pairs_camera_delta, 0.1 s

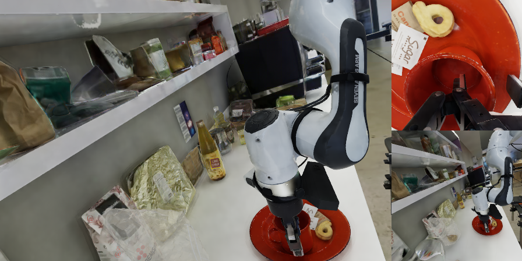R 244 272 609, 35 85 38, -19 47 -86, 54. Camera 552, -32 -90 -30

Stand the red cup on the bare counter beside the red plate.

position x=-1 y=+4 z=+0 rotation rx=-0.1 ry=-0.4 rz=+0.4 grip=-40
